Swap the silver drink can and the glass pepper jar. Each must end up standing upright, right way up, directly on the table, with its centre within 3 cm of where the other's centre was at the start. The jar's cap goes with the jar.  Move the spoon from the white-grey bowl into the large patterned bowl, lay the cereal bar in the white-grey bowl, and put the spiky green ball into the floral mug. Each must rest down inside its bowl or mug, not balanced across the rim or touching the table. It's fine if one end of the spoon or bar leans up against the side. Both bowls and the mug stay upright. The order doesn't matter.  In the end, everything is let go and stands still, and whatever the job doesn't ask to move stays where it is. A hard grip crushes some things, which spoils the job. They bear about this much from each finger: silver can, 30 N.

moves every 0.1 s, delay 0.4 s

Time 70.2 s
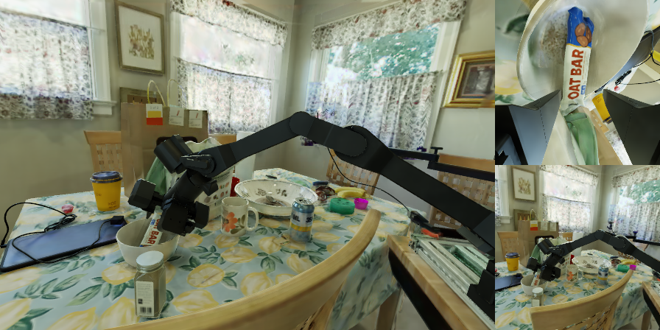C512 R447570383440572535421452463053

R501498499
hold
hold
hold
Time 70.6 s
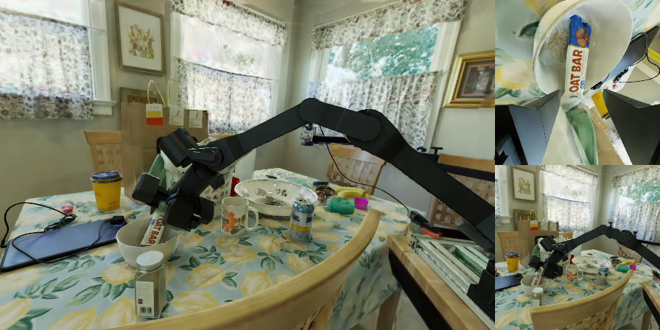C512 R450566381440572535421452463053

R504488500
R513462498
R521443495
R519449495
R510477497
R503497499
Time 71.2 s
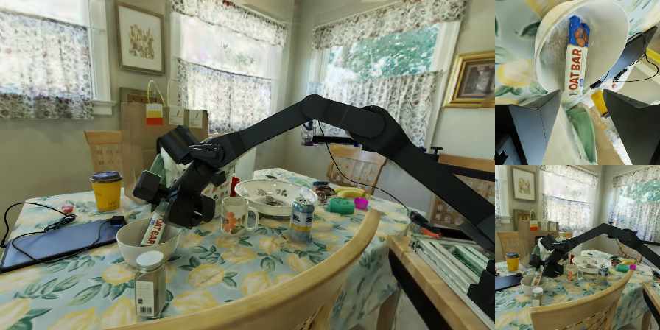C512 R452561380440572535420452463053

R501503499
hold
hold
hold
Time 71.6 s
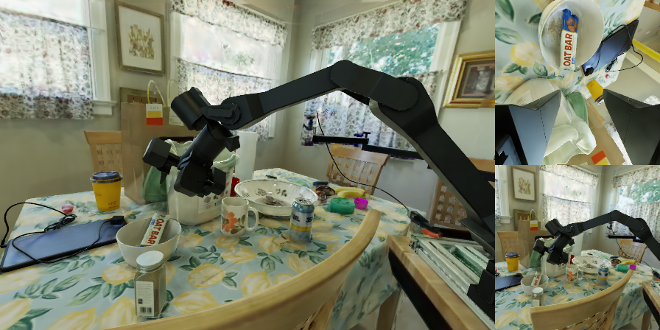C512 R457547380440571536421452463053

hold
hold
hold
hold
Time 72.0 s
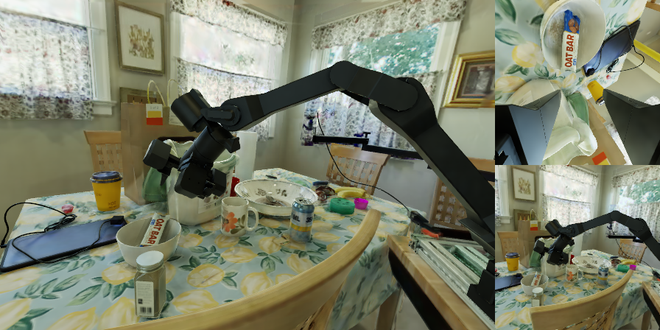C512 R457548380440572536421452463053

hold
hold
hold
hold
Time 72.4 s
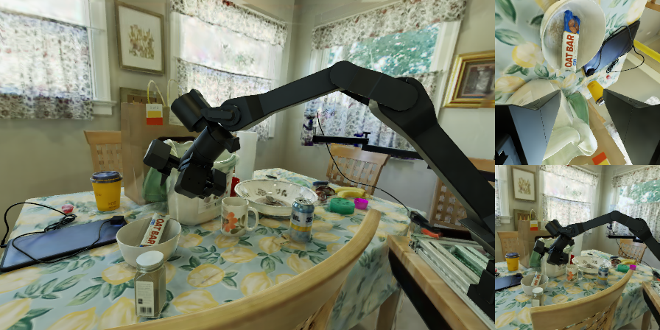C512 R457548380440572536421452463053

hold
hold
hold
hold
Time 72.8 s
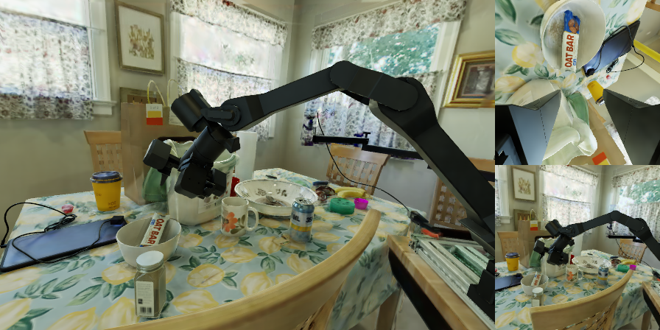C512 R457548380440572536421452463053

done
